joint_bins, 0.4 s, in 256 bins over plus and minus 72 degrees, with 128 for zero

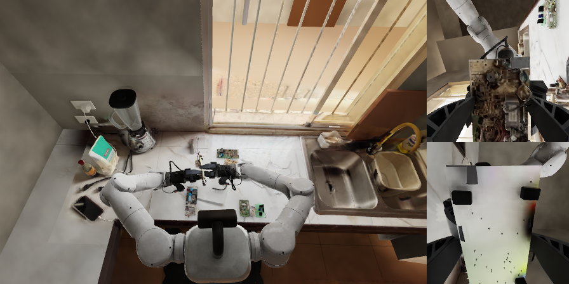R joints -18 -48 -18 -86 -38 -31 -42, 414 64 156, 1 100 6, -6 -6 100, 74. L joints 176 48 -119 -84 37 -19 80, 387 63 152, 5 -99 16, 13 -15 -98, 74. Camera -120 23 1229, 55 -2 -83, -3 -100 1

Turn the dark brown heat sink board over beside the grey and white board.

131 139 126 126 125 121 128 255 128 127 129 129 130 127 131 119
